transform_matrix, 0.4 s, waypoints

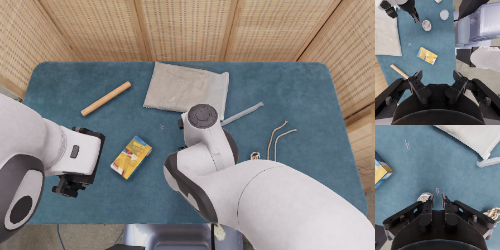R 462 -21 75, -1 0 -100, 38 -92 0, 22. L 337 242 326, 2 0 -100, -100 3 -2, 85. Camera 263 -6 860, 36 3 -93, 10 -100 0
right matrix: 0.923 0.384 -0.007 0.462 0.384 -0.923 -0.001 -0.021 -0.007 -0.002 -1.000 0.075; gripper: 0.022
left matrix: -0.032 -0.999 0.018 0.337 -0.999 0.032 -0.001 0.242 0.000 -0.018 -1.000 0.326; gripper: 0.085

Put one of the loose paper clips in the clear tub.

right matrix: 0.884 0.468 -0.004 0.468 0.468 -0.884 -0.002 -0.016 -0.004 0.000 -1.000 0.054; gripper: 0.021
